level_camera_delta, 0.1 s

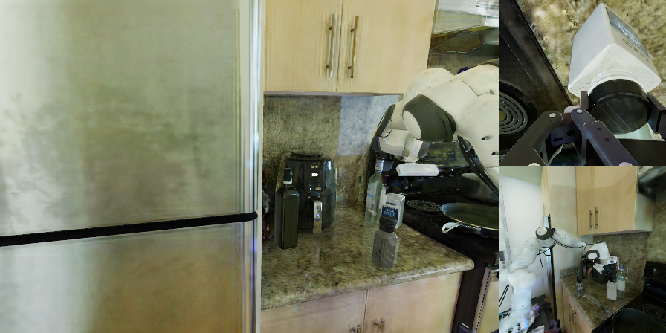R 614 346 1077, 4 94 34, -100 1 9, 55. Camera 530, 0 22 98, 100 0 0

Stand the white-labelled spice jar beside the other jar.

R499498502500500500459
